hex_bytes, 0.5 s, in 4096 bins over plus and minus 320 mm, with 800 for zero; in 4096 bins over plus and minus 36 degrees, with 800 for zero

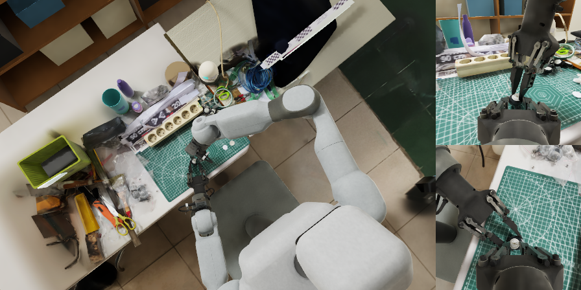R -99 1452 158, -17 95 -26, -81 1 58, 21. L -102 1466 153, -20 42 89, 98 0 22, 32. Camera 1481, 0 99 15, 100 0 0

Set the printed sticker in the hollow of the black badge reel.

7F7805814800800800D05800800800800800800AEB
